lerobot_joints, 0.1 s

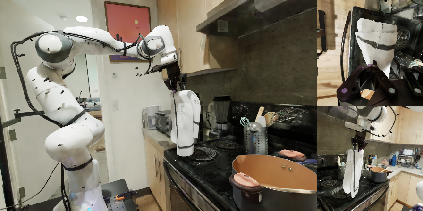R joints -35 -28 34 -118 17 110 80, 502 65 431, 27 2 -96, 96 6 28, 39. Camera 31 -665 461, 42 90 -10, 90 -43 -7
{"j1.pos": -34.8, "j2.pos": -28.2, "j3.pos": 34.0, "j4.pos": -118.0, "j5.pos": 16.8, "j6.pos": 110.1, "j7.pos": 80.0, "grip.pos": 45}

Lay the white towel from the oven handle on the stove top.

{"j1.pos": -37.2, "j2.pos": -20.8, "j3.pos": 38.2, "j4.pos": -113.8, "j5.pos": 13.4, "j6.pos": 114.2, "j7.pos": 83.0, "grip.pos": 0}
